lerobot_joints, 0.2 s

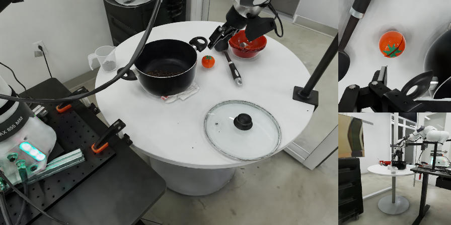R joints -45 63 42 -78 -15 120 -93, 683 -90 142, -6 44 -90, -99 8 11, 88. Camera 59 -467 582, 45 47 -76, 69 -72 -4
{"j1.pos": -45.4, "j2.pos": 62.8, "j3.pos": 42.4, "j4.pos": -78.2, "j5.pos": -15.5, "j6.pos": 119.9, "j7.pos": -92.8, "grip.pos": 100}

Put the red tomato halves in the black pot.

{"j1.pos": -47.7, "j2.pos": 71.5, "j3.pos": 45.4, "j4.pos": -70.7, "j5.pos": -16.0, "j6.pos": 121.1, "j7.pos": -100.0, "grip.pos": 100}
